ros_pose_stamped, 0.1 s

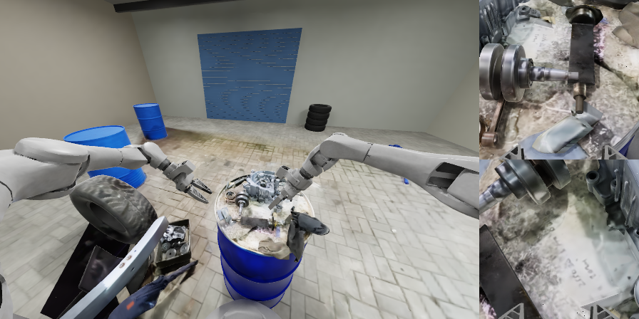R 538 -150 108, 12 39 -91, 70 -69 -20, 44. L 559 187 144, -6 -69 -72, -100 9 0, 55. Base. Camera 52 23 669, 86 0 -51, 0 -100 0
right_pose: {position: {x: 0.5380, y: -0.1499, z: 0.1082}, orientation: {x: -0.909, y: -0.361, z: -0.133, w: 0.162}}
right_gripper: {position: 0.0442}
left_pose: {position: {x: 0.5587, y: 0.1874, z: 0.1440}, orientation: {x: 0.627, y: -0.683, z: 0.253, w: 0.277}}
left_gripper: {position: 0.0547}
base: {forward: 0.0000, left: 0.0000, turn_left: 0.000}

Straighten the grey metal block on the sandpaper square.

right_pose: {position: {x: 0.4878, y: -0.1383, z: 0.0917}, orientation: {x: -0.888, y: -0.433, z: -0.107, w: 0.113}}
right_gripper: {position: 0.0437}
left_pose: {position: {x: 0.5586, y: 0.1875, z: 0.1441}, orientation: {x: 0.627, y: -0.683, z: 0.253, w: 0.277}}
left_gripper: {position: 0.0564}
base: {forward: -0.0001, left: 0.0000, turn_left: 0.000}
